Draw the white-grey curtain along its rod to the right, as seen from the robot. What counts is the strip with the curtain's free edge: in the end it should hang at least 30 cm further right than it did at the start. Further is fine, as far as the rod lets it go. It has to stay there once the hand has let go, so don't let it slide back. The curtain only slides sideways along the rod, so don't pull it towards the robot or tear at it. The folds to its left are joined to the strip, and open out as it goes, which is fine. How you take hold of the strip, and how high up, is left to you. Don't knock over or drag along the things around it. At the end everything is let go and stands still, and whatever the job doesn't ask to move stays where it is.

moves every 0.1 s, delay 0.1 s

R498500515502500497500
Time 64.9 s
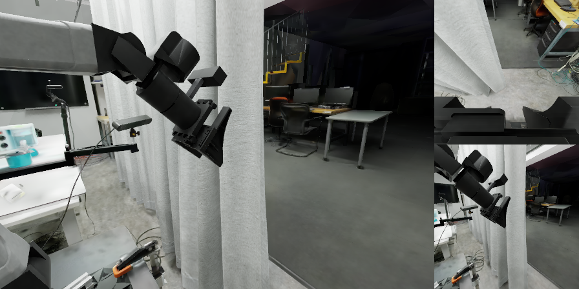C515 R492538353559567546562500421074

R495500530504500495500
R494500542506500493500
R497505531505502495500
R501510529504504496500
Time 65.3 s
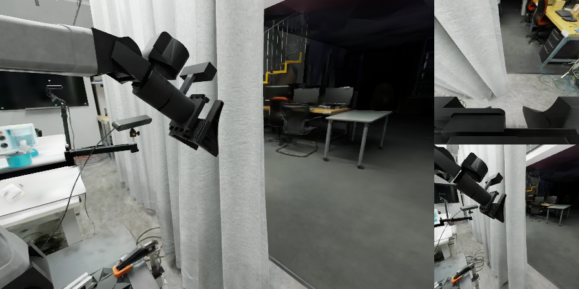C515 R489534362561560552565500424074

R501514531503505496500
R500514539504505494500
R498515530503503496500
R501513529504504496500
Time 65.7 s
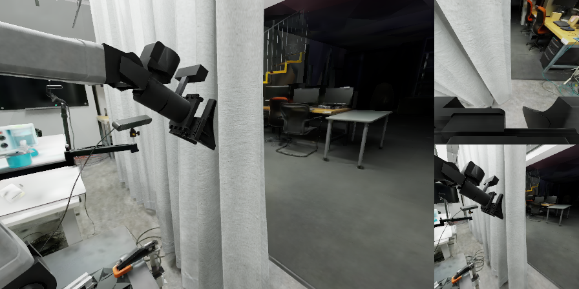C515 R487534374564553555566500424074

R503511531504505495500
R502511540505505493500
R499513532503503495500
R502510531504503495500
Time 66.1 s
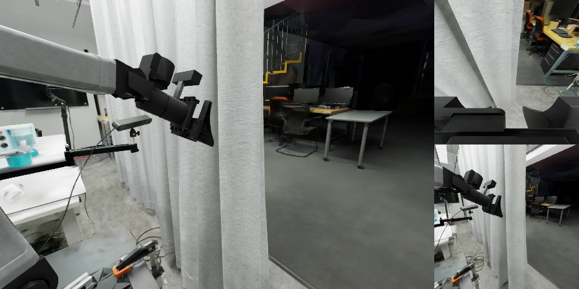C515 R486535384568546558565499424074

R504507532505504494500
R504508540506504493500
R501509533504503495500
R503503535505502494500
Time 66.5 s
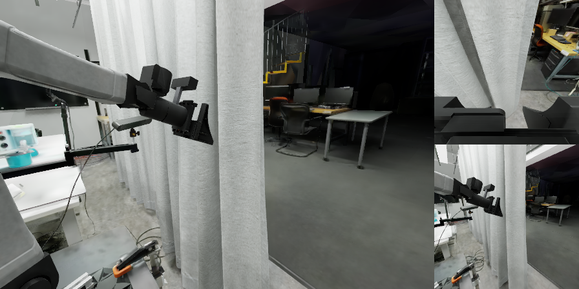C515 R486538395571539559564498424074

R507496537508503492500
R508494542509503491500
R505498534506502493500
R506501528504502494500
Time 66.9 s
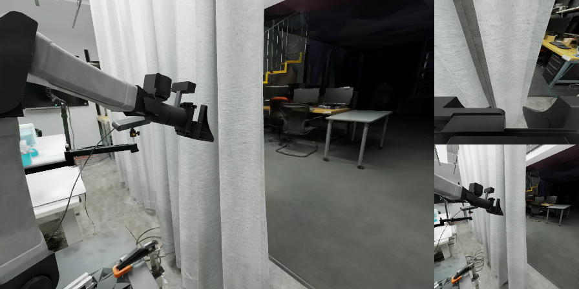C515 R487537406573531561564500423074

R510499523504502494500
R512499521504502494500
R510502519502501495500
R508505516501501496500
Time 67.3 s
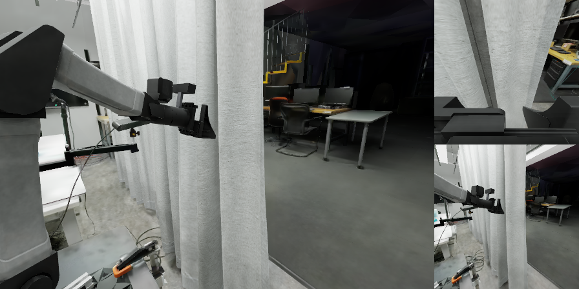C515 R489536413575524562563501422074

R506505514500501496500
R505506512500501497500
R505506511
R504507512500501498500
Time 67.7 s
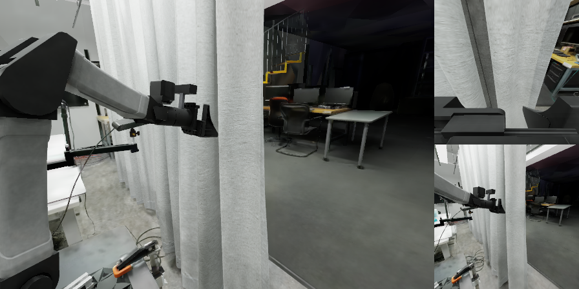C515 R491536417576520562563500422074

R504508512499500498500
R503510508
R501510506
R501510504
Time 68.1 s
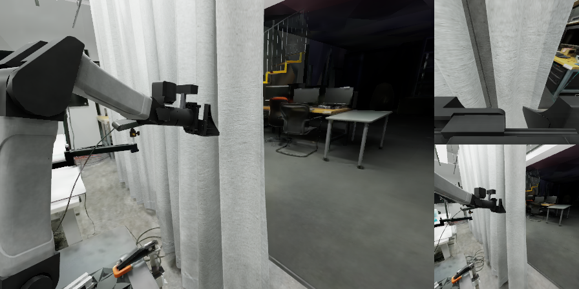C515 R492535419577518562563501422074

R500509504
R500510503
R500510503
R500510503
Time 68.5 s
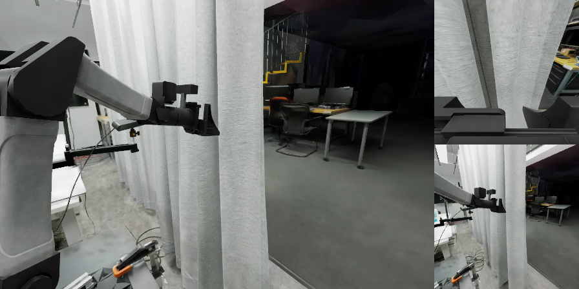C515 R492536420577517562563500422074

R500507502
R500503501
hold
hold
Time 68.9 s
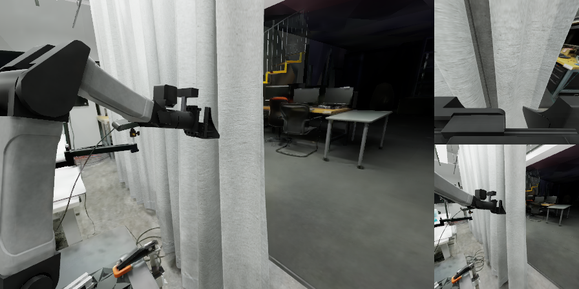C515 R492538420576519562563499422074

hold
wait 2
R511500508
R519500514
R521501515
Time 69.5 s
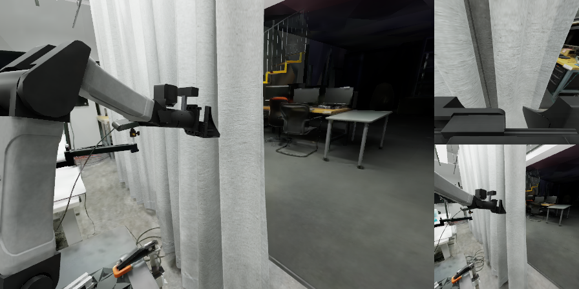C515 R493537422577517562563499422074

R521507512
R519509509497500501500
R516509509497499501500
R513510508497499501500
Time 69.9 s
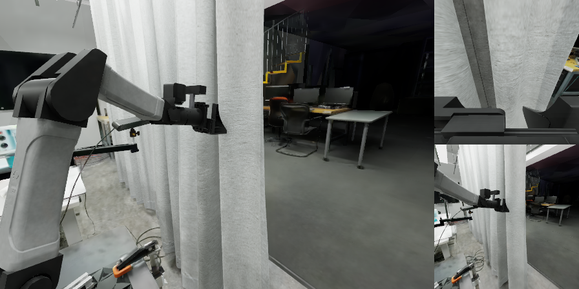C515 R499535427578515561562500421074

R510511505496498502500
R510511504496499502500
R509511503496499502500
R509511503496499502500
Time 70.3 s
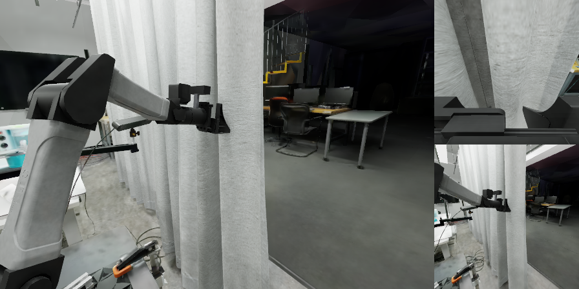C515 R502535430578515561562500421074

R509511503496499502500
R508512503496499502500
R506512501496499502495
R504512499496499502495
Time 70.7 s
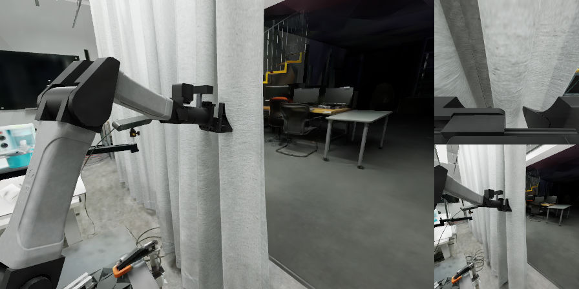C515 R504535432578515561562500421072

R503512498496499502493
R500511500497498502493
R500511500497498502493
R500511500497498502493
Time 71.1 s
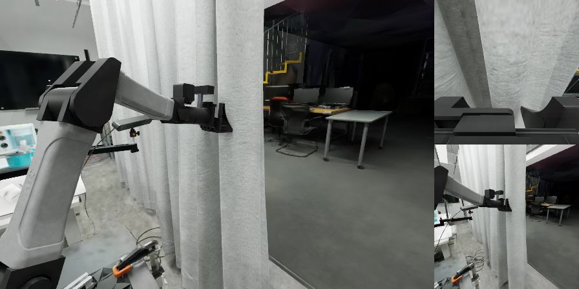C515 R505535431578515561561499421063

R500510500497498502495
R500510500497498502495
R500510500497498502507
R500510500498499502500
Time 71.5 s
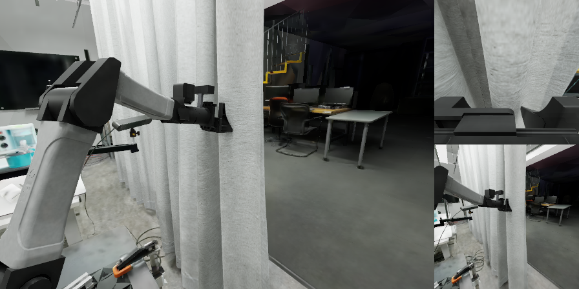C515 R505535431578515561562499421062

R500510500498499502500
R500510500498499502500
R500510500498499502500
R500510499498499502500
R500509500498499502500
R500509500498499502500
R506510492498499502500
R511510485
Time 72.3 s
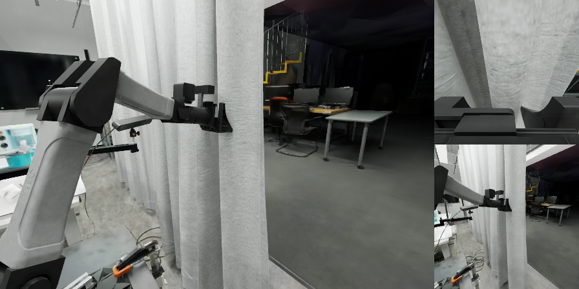C515 R505535431578516561562499421062

R520510474
R529510463
R531510461497502501500
R534510458497503500500
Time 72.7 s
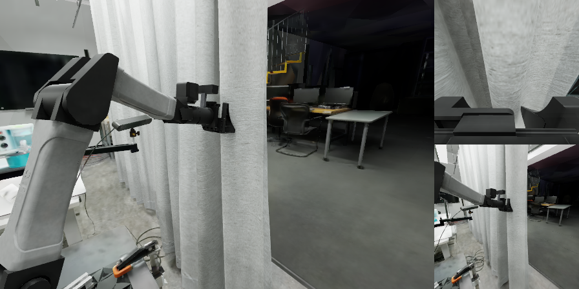C515 R508535427574517565566500425063

R535510456498504500500
R533510459498505500500
R536510455498506500500
R538509452498507500507
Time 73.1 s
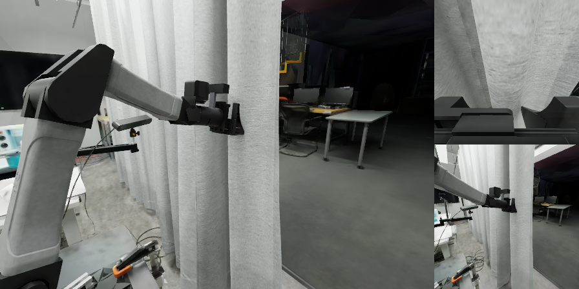C515 R514535419572517567568501427064

R536509454498508500500
R538510451498509500500
R540510448498510500500
R538509451499511500500
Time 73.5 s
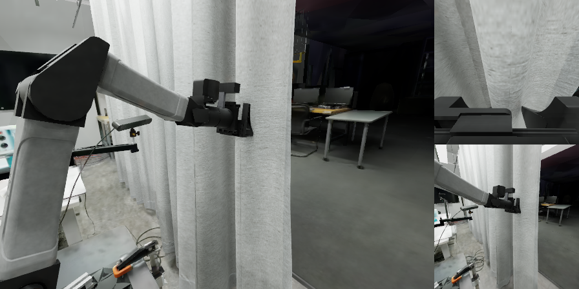C515 R520535411569518570571501429066

R541510447499512500507
R543509444499513500500
R540509448498513499500
R542509445498514499500
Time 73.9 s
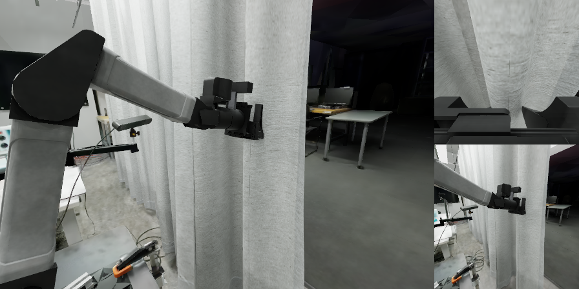C515 R526535402567518572573502431068

R544509442498515499500
R542509446498515499507
R544509442498516499500
R546509439498516498500
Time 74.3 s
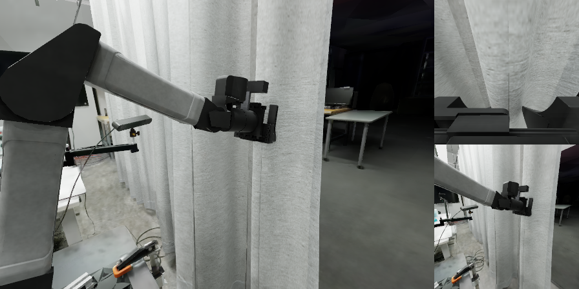C515 R533535393566518573574503433069

R543508444497517498500
R545508442497517498500
R546508441497517497500
R542508447496516497500
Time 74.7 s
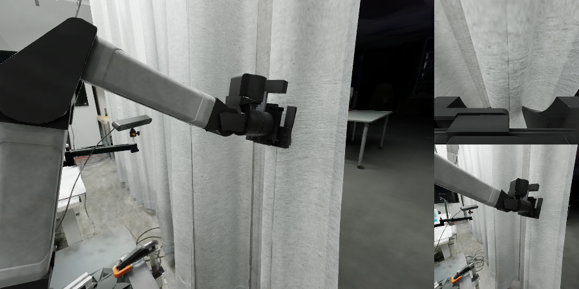C515 R540536383566518573573505432069

R543507448496515497500
R541507452496513497500
R538507457496512497500
R531507466496512496507
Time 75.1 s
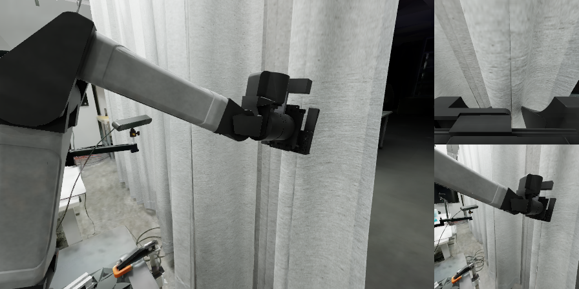C515 R548536371568518571571506430066

R529506469495512496500
R527505473496512496500
R527505474496511496507
R526505473496511496500
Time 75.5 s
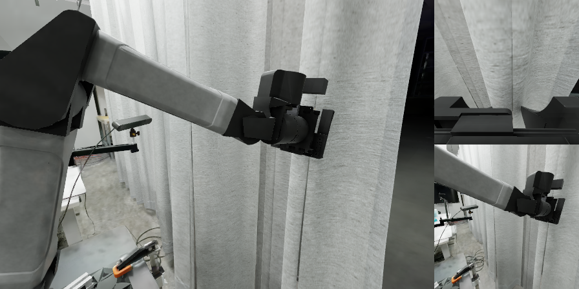C515 R552536365569518570571506429065

R526505474496512496500
R525505475496512496500
R524505476496512496500
R524505477495512496500
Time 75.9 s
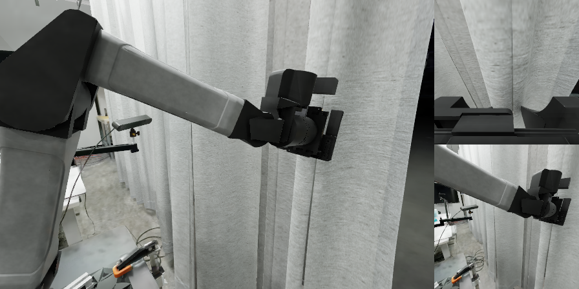C515 R554536362568518571571507430064

R524505477495513496500
R523505478495513496500
R522505480496513496500
R521505481496513496500
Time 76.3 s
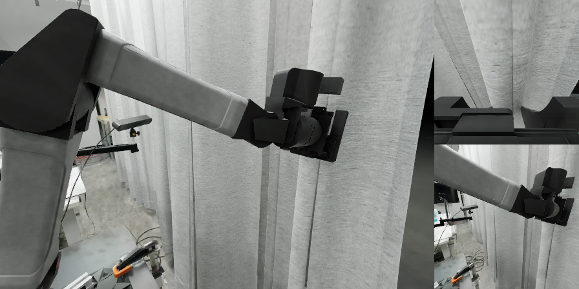C515 R555536361568518571571507430064

R521505482496513496500
R520505482496513496500
R520505482496513496507
R520505482496513496500
R520505482496513496500
R516505483496513496514
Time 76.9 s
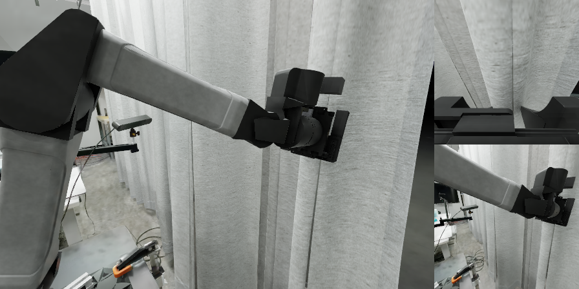C515 R556536361568518571571507430063

R511505484496513496512
R498505477496513496508
R485500474497510496500
R480493472497509495500
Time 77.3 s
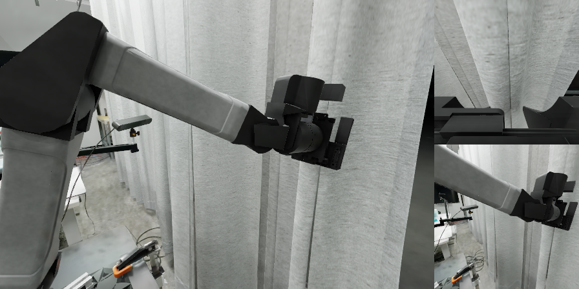C515 R555542358570522568568507427074

R482473475499507490500
R486461479501506487500
R487463483501505487500
R490469486501504488500
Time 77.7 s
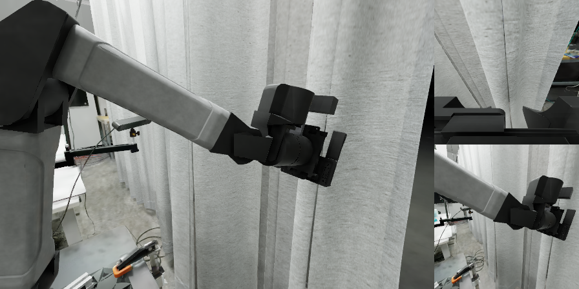C515 R549545351572526564565507424074

R492473488501504489500
R493474490501503490500
R494473491501503490500
R494471491501503489500
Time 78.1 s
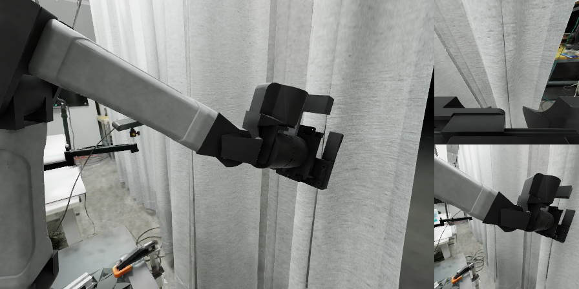C515 R546545348573526563564507424074

R493471491501503489500
R494472493500503489500
R497472495500503489500
R499472496501503489500
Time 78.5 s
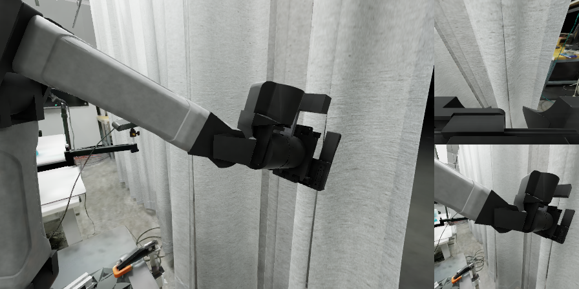C515 R544544346573526563564507424074

R500474496501503490500
R500475496501503490500
R501475497501503490500
R503480498500503492500
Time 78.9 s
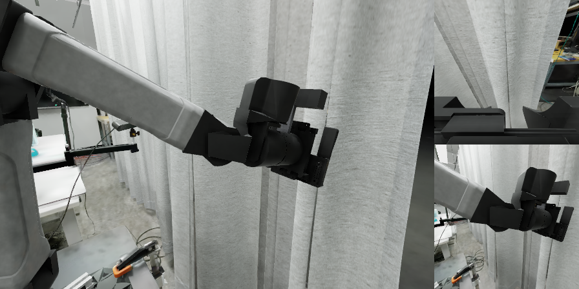C515 R543541346574522563564505423074

R503491499500502496500
R502501499
R501505499
R500505500
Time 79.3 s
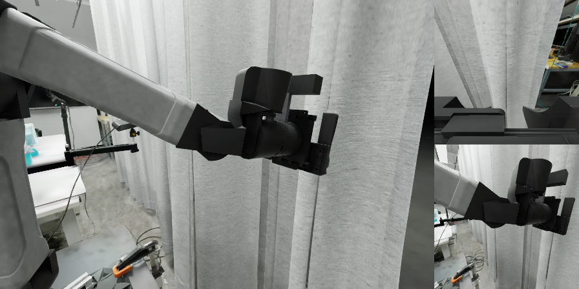C515 R544536345577517562563501422074

R500506501
R499505501
R500505501
R500505500
R500505500
R500505500
R500505501
R500505501
R500504500
R500503500
hold
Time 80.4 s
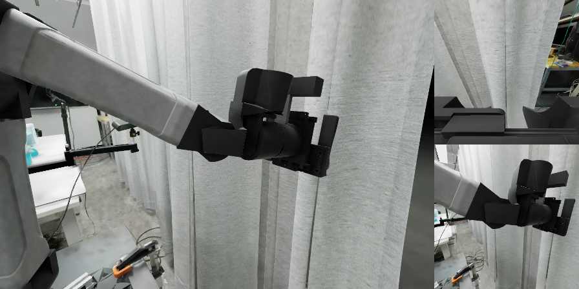C515 R544537345577518562562501422074

hold
hold
hold
hold
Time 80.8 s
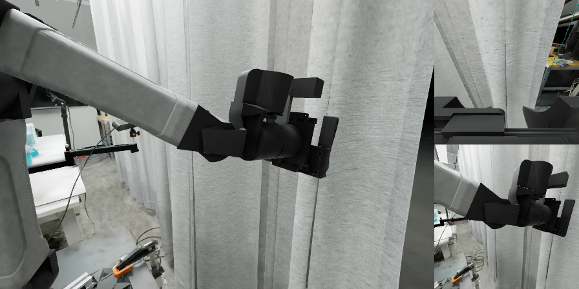C515 R544538345577518562562502422074

hold
hold
hold
hold
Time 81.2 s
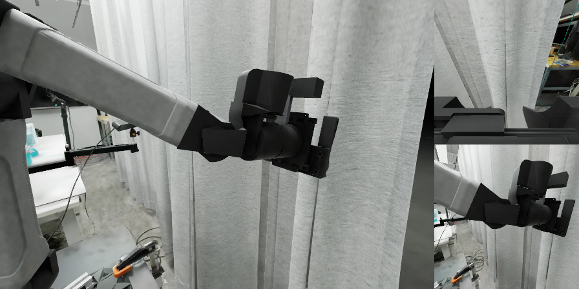C515 R544538345577518562562502422074

hold
hold
hold
hold
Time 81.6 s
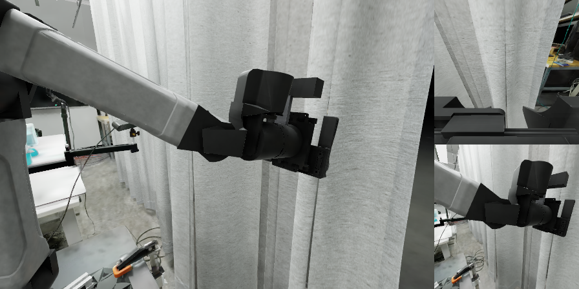C515 R544538345577518562562502422074

done
